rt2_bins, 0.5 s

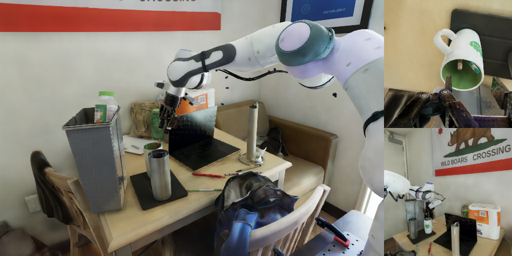R 786 149 239, 16 31 -94, -99 3 -15, 54. Camera -58 507 586, 80 -48 -36, -52 -85 -3

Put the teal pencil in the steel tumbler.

0 131 133 113 127 129 130 100
